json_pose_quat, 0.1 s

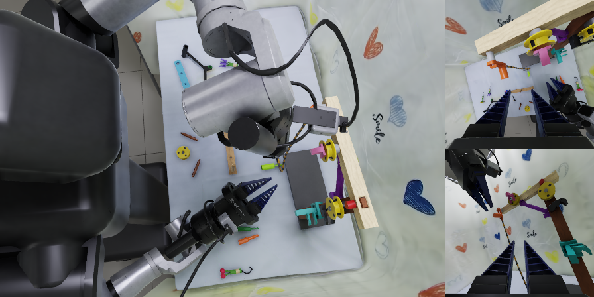R 383 -79 277, 80 36 48, 53 -79 -30, 22. L 399 9 412, 43 9 -90, -23 -95 -21, 47. Camera 254 -169 970, 3 27 -96, 99 -12 0
{"right": {"position": [0.383, -0.079, 0.277], "rotation": [0.324, -0.508, -0.016, -0.798], "gripper": 0.022}, "left": {"position": [0.399, 0.009, 0.412], "rotation": [0.077, -0.965, 0.135, -0.210], "gripper": 0.047}}

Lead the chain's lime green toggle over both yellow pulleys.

{"right": {"position": [0.374, -0.113, 0.241], "rotation": [0.292, -0.519, 0.006, -0.803]}, "left": {"position": [0.383, 0.011, 0.384], "rotation": [0.090, -0.932, 0.276, -0.218], "gripper": 0.054}}
